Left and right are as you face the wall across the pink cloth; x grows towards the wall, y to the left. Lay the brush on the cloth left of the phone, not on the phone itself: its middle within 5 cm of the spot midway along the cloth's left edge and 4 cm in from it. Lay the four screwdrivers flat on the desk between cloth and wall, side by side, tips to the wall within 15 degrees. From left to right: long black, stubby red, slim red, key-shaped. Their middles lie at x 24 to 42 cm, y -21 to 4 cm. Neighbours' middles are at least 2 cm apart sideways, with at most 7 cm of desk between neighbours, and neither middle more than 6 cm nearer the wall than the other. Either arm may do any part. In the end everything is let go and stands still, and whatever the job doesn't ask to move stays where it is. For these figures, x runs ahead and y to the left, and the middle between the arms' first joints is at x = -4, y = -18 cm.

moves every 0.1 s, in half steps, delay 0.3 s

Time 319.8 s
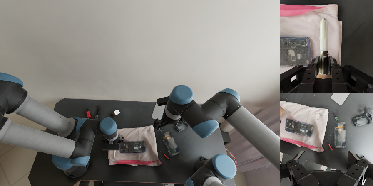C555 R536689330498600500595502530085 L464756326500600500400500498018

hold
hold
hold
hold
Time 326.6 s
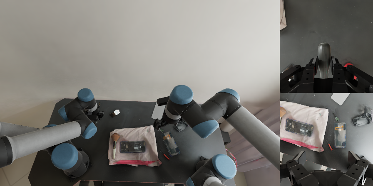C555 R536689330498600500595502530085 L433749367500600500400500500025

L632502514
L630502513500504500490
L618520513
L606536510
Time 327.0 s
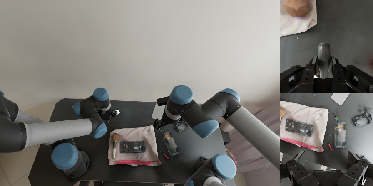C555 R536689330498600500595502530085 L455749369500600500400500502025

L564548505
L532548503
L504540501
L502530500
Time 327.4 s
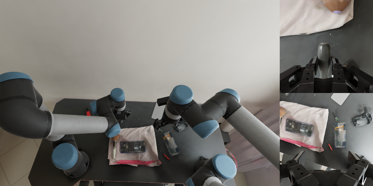C555 R536689330498600500595502530085 L475754371500600500400500503025

L498514500
L498508498
L497504497
L497504497
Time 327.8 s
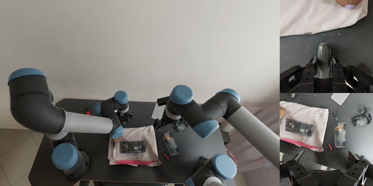C555 R536689330498600500595502530085 L476760372500600500400500503025

L496502499
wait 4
L500500500500500500517
L500500500500500500517
L500474500500500500517
L498450500500500500512
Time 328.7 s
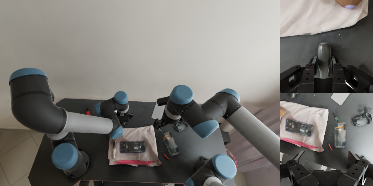C555 R536689330498600500595502530085 L476760371500600500400500503025

L466422507500496498500
L432416512500492498500
L388438519500482498500
L369468519500476500500
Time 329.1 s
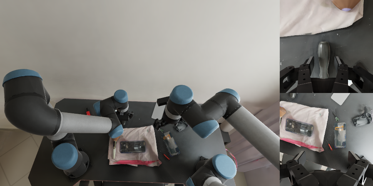C555 R536689330498600500595502530085 L474753371499600500400499503042

L353492520498470500500
L352496522498468500500
L350500521500466500500
L350500521500466500500
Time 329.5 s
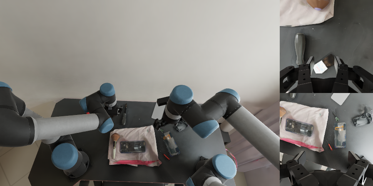C555 R536689330498600500595502530085 L451745375500600500401500489042

L359498519500472500500
L367500519500476500500
L401500512500486500500
L428500509500490500500
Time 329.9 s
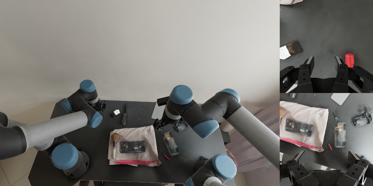C555 R536689330498600500595502530085 L424745379500600500405500469042

L469500504
L487500501
hold
hold
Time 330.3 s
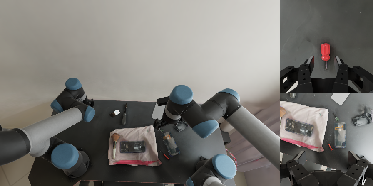C555 R536689330498600500595502530085 L409745381500600500408500462042

L505524497
L507548495500496500500
L508572493
L506576493
L503560495
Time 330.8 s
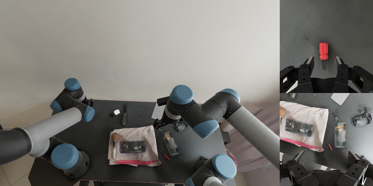C555 R536689330498600500595502530085 L410749381500600500408500461042

L502540498
L502516500
L500508500
L500500498
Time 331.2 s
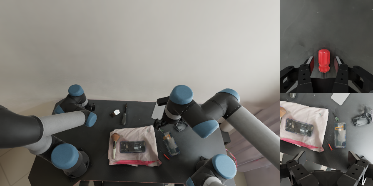C555 R536689330498600500595502530085 L411760380500600500408500460042

hold
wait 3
L500500500500498500460
L500500500500498500460
L500498500500500500460
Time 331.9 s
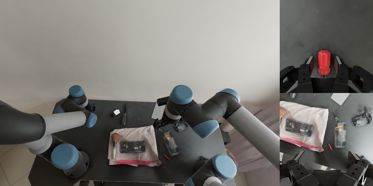C555 R536689330498600500595502530085 L411760380500600500408500460042

L500498500500500500475
L500474500500500500477
L502450502500500500477
L502434502500500498477
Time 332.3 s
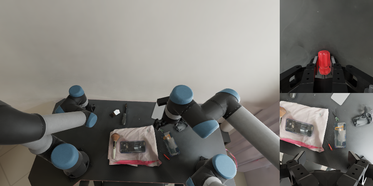C555 R536689330498600500595502530085 L411760380500600500408500460023

L502440502
L500464502
L502484502
hold
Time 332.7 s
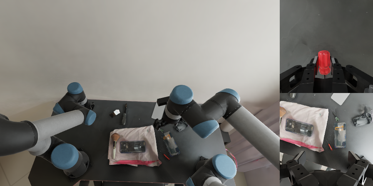C555 R536689330498600500595502530085 L411751379500600500409500459023

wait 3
L522498501500502500490
L543500499500506500490
L582500497500512500490
L605500498500516500490
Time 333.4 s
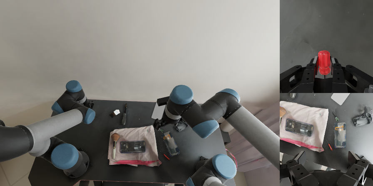C555 R536689330498600500595502530085 L411749380500600500408500460023

L629500497500520500490
L636500496500524500490
L640500495500528500490
L640500497500530500490
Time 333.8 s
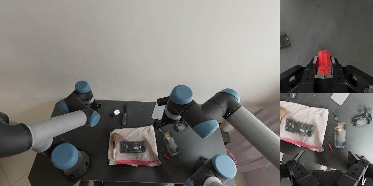C555 R536689330498600500595502530085 L429749379500600500405500468023

L640502497500528500490
L640502495500528500490
L638502495500526500490
L638502495500524500490
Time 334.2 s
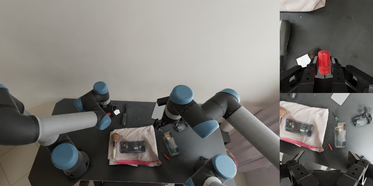C555 R536689330498600500595502530085 L454749379500600500401500486023

L629516497500518500490
L619530497500514500490
L576546498500506502490
L539552498
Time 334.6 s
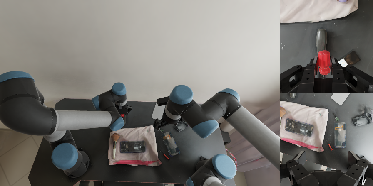C555 R536689330498600500595502530085 L479750378500600500400500501023

L509544498
L504532499
L500514498
L498508500
